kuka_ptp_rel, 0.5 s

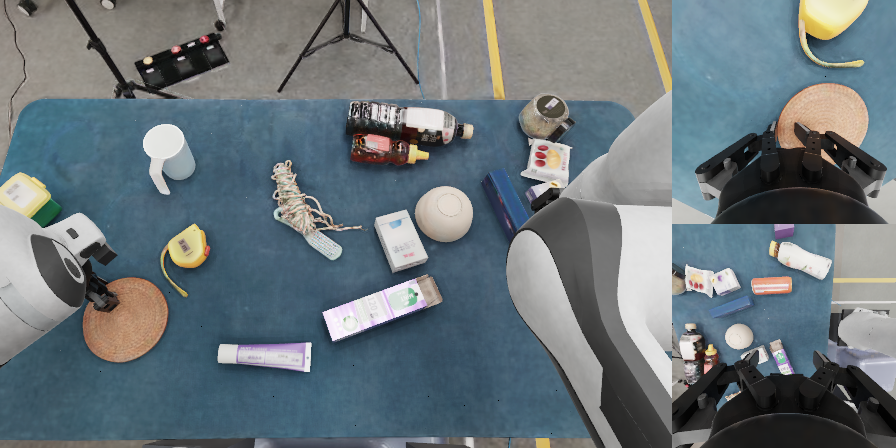R joints 0 -40 0 -154 0 112 46, 323 -249 297, -4 0 -100, -100 1 4, 85. L joints 15 11 12 -157 -16 166 38, 327 438 20, -1 -4 -100, -65 -76 4, 30. Camera 160 0 844, 36 1 -93, 5 -100 1

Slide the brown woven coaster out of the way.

L: PTP_REL {A1 -1.57, A2 -1.72, A3 0.34, A4 -3.13, A5 -1.74, A6 1.25, A7 -3.94}
L: GRIP(29.9)
